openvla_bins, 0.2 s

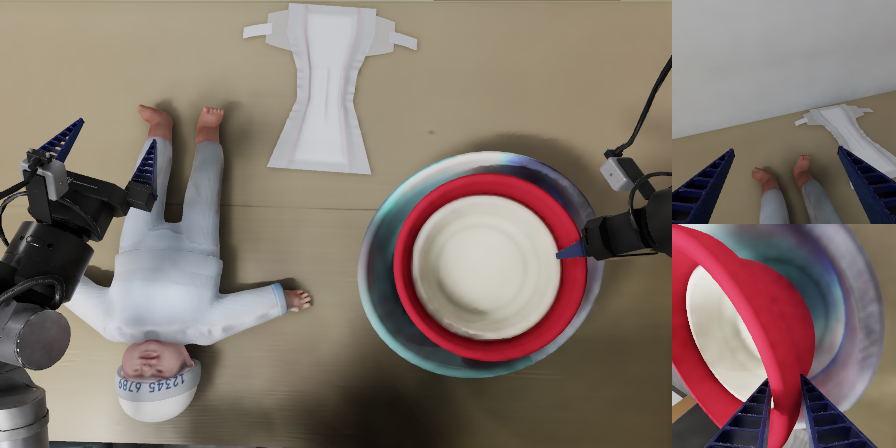R 343 43 807, -42 19 89, 90 -3 44, 28. L -298 -120 739, 27 -89 37, 96 28 -4, 103. Camera 970, -1 -14 -99

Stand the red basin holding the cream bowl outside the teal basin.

128 127 95 129 119 143 0 128 128 128 128 128 128 255
